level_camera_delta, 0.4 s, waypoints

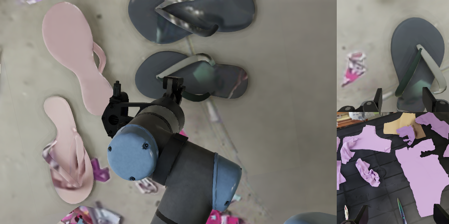R 1146 -64 -124, 0 86 51, 100 1 -2, 88. L 132 980 -106, 34 93 14, 6 -17 98, 58. Camera 368, 11 99 -13, 99 -11 0

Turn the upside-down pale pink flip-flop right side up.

L453483494487423512520
